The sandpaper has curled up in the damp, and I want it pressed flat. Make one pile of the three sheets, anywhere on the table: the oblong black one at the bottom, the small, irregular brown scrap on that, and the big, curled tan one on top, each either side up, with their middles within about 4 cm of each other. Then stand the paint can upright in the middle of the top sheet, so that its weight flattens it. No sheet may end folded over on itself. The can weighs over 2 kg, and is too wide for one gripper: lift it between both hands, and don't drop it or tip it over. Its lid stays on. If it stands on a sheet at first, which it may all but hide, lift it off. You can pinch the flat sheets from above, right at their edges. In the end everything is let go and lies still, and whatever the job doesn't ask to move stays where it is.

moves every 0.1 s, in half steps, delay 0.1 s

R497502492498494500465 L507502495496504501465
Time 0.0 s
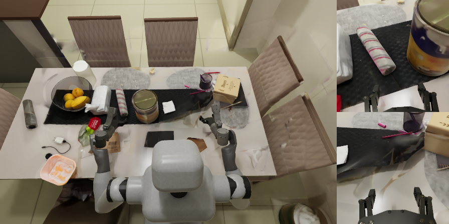C561 R557773392487559579599502516072e586762267 L416777390518560578597501477073e412762264

R494506483498490498465 L513504492494506503465
R492512465497480496476 L527506481485514506476
R486516452495472495494 L539506475479520509494
R489520442493468493500e598436472 L544506471476524513500
R486522438493464493500e600424476 L550506468476526513500
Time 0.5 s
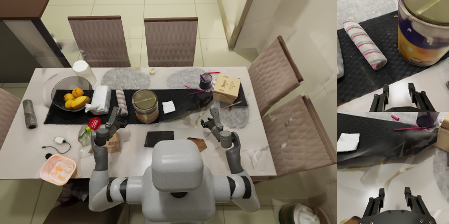C561 R553776384473562573594501534038e597755263 L423779385523571566594503465038e403755268

R486526436493462491500 L549506466476526513500
R484526436491464491500 L542508467474524517500
R486524436491464491500 L539514461469526520500e387346565
R486522438493464493500 L538518456467528522500e416350578
R486524436493464493500 L531518460473528519500e451386571
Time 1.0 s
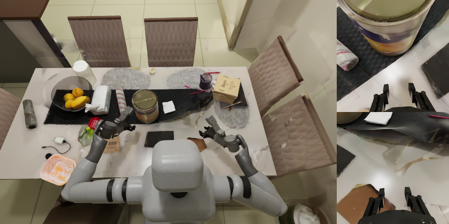C561 R548781369456568559579499561038e614739260 L436781377529584546584501446038e384736276

R486524436493464493500 L534512468482528514500
R488524438493464491500 L549514466492530503500
R488526438493464491500e534440522 L551520462498532498500
R487528440493464493500 L554528456503534492500e490468497
R491530442493464493500 L554530456505534491500e491472493
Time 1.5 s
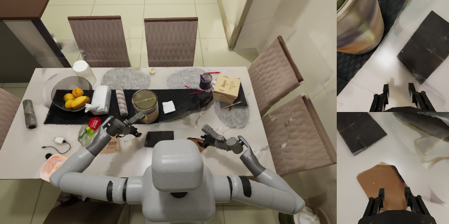C561 R543786354444573538555499583038e624724262 L447786367534590529567499425038e378720286

R498520468497478496500 L530520469503520494500
R499520472499478496500 L534520468503520492500
R496528463499470496500 L545524463505530489500
R499522474497478496500 L535524464501522492500
R500518480499482496500 L532522468501520494500
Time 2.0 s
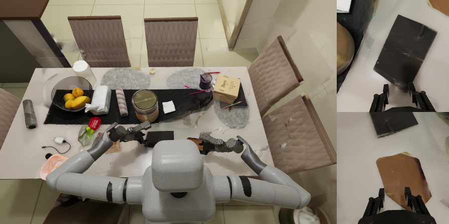C561 R542792344439577521533500594038e627718267 L457791359546585523547498412038e377716284

R499518478500480496500 L538522468505524493500
R499518478498482498500 L538522466501522490500
R499512488498488498500 L530520471501518492500
R501506494500494498500 L525516477503514494500
R499504496500496500500 L523514479500512496500
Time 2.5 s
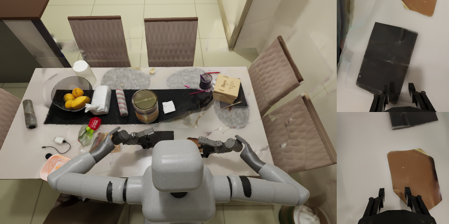C561 R541796339439578512520500598038e627719270 L465795353555582518531500405038e377718284

R499504496500496500500 L520512482500512496500
R500504496 L518510486500510496500
R498502498500498500500 L509508489500506496500
L511506489500506496500
L511508489500506498500
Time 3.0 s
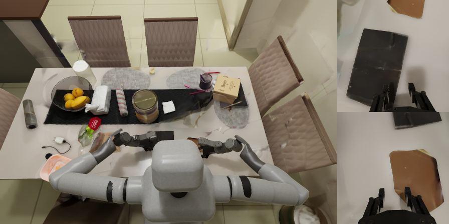C561 R541796339439578511517500598038e626719270 L469797349558580514523500403038e378719285

L511508489500506498500
L511508489500506498500
L505506493
L502502496
hold
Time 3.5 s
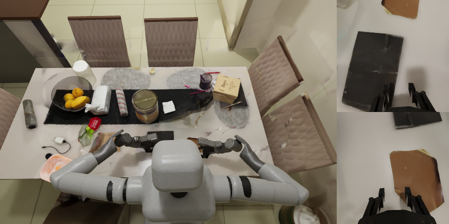C561 R541797339439578511517500599038e626720270 L471798348559579512520501402038e378720285

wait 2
R490512501 L514512504
R479522504 L523522507
R471528505 L531528510
R473526507 L527528513
R475522505 L523524511
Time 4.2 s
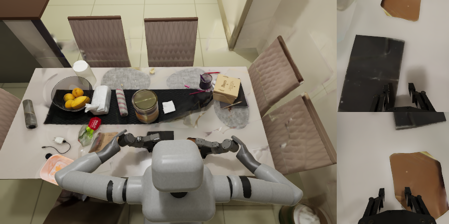C561 R537801339439579511517500599038e624726270 L476803349560579512519500402038e380725288

R481514504 L517518510
R488512502 L511516509
R494512503 L507514507
R498510502 L503510506
R500508500 L501510504
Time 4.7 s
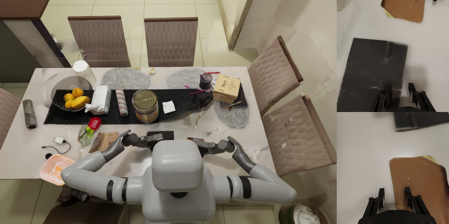C561 R534805340439579511517500598038e621731271 L479807351560579512519500402038e383730291

R500508500 L500512502
R498510500 L498514502
R500512500 L496518500
R502512498 L494518497
R502514496 L492520497
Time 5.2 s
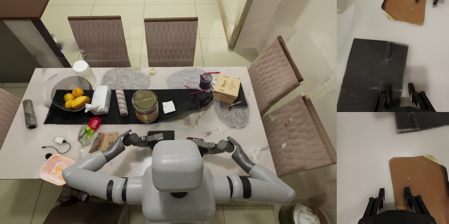C561 R533806340438578511517499599037e621732271 L480807352561578512519501402037e384730291

R504512497 L493520495
R505512495 L491520495
R505512495 L491518493
R505512495 L491518493
R505512495 L491518493
R505512495 L491518493
R505512495 L491518493
R507512493 L491518493
R507512493 L491518493
R507512493 L491518493
R505512493 L491518493
R505512493 L491518493
R507512493 L491518493
R507510495498500498462 L491516493496498503463
R505510495498500498462 L493516493496498503463
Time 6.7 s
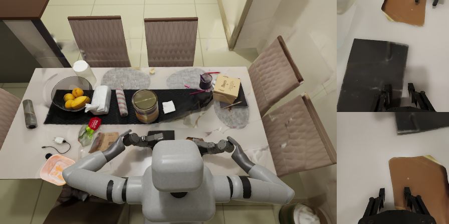C561 R533806341438577512517499599031e620733272 L481807353561578513519502402031e384731291

R503508490496500498475 L493512489496500503475
R504504499498502498491 L490508499498498504490
R504504499498500498491 L490506499498498504490
R504504499498500498491 L490506499498498504490
R504504499 L492506499
